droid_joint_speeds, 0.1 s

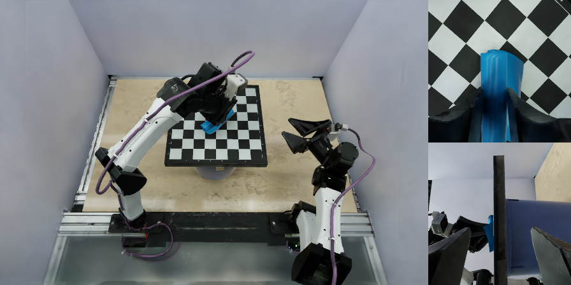R joints -22 39 24 16 -51 91, 266 -244 287, 88 48 0, 0 0 -100, 77. L joints -47 105 128 -72 1 2, 289 -10 316, 42 -49 -76, -76 -65 -1, 27. Camera -157 16 958, 48 -1 -88, 0 -100 1

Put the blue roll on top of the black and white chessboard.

[0.00, 0.00, 0.00, 0.00, 0.00, 0.00, 0.10, -0.01, -0.03, -0.08, -0.04, -0.03, -0.01, 1.00]
